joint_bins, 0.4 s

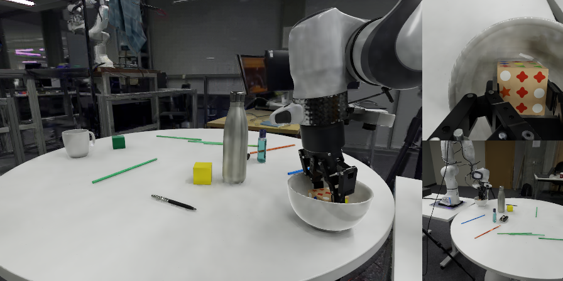R joints 15 -1 7 -166 -9 154 -19, 276 102 50, -13 -15 -98, -76 65 0, 54. Camera 196 605 285, 57 -78 -24, -81 -59 0

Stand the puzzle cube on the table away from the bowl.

130 106 129 126 139 108 119 40
